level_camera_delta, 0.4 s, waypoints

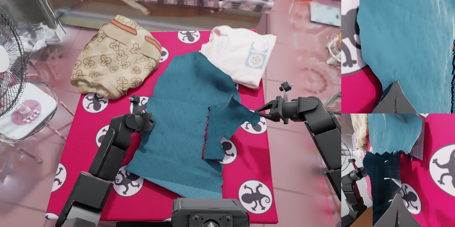R 310 716 375, -74 62 26, 63 78 -4, 0. L -79 817 381, 55 75 38, 82 -56 -9, 0. Camera 849, -1 89 46, 100 1 0

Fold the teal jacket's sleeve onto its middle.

R430463496502495502500 L491527487493498503500
